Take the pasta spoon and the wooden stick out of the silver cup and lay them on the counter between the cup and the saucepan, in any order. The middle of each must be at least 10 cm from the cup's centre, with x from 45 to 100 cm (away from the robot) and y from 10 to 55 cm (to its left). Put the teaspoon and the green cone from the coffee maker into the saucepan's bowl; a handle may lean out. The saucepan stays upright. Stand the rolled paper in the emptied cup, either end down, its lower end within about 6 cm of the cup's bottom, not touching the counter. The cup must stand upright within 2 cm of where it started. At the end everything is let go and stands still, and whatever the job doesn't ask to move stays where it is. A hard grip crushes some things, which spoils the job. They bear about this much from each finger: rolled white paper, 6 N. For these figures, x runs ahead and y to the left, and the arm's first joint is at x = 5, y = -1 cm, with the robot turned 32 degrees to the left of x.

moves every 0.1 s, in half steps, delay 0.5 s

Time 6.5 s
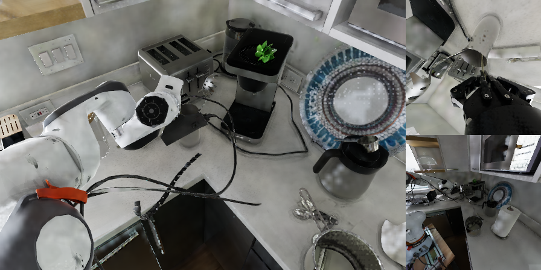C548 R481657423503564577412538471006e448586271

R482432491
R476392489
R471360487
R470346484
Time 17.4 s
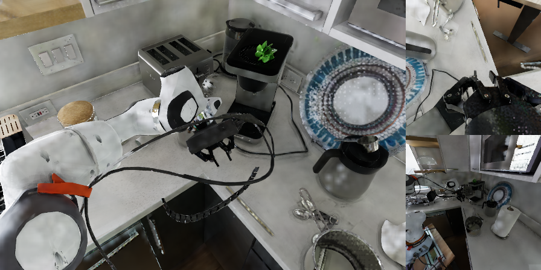C548 R522676377541590487410538479042e445594278

R467462526545528506500
R467462526545528506500
R469462527545530506500
R470462527545530504500
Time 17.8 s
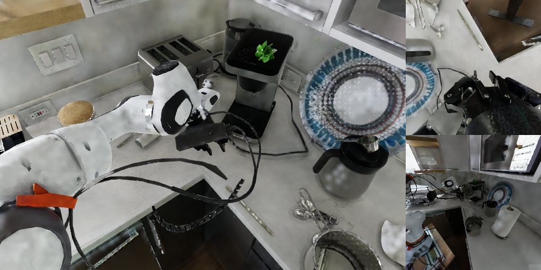C548 R518671383538592502408538500042e443592273

R473460526546530502500
R475460527545530500500
R477460526543530499500
R479458528544530497500
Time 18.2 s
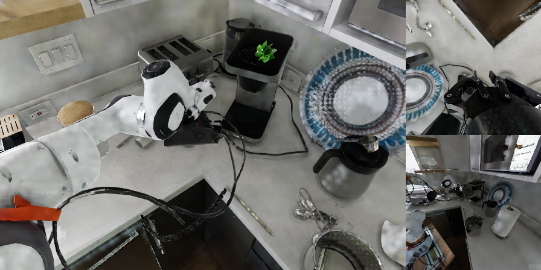C548 R512666389537591519408532523042e440590268

R479456528544532497500
R481456529544532497500
R479454528544532497500
R481454529544532495500
